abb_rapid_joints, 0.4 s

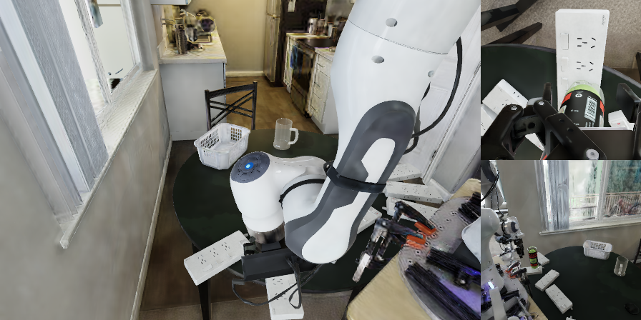R joints 65 42 -13 -128 3 154 87, 308 323 167, -4 -29 -96, 56 78 -26, 67. Camera 56 644 738, 66 -51 -55, -60 -80 1
MoveAbsJ [65.3,41.7,-13.3,-127.6,2.9,153.6,87.3], vmax, fine, tool0;
g_MoveTo 67.1;

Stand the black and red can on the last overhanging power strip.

MoveAbsJ [47.0,26.7,-3.7,-143.4,7.5,168.7,67.7], vmax, fine, tool0;
g_MoveTo 87.4;
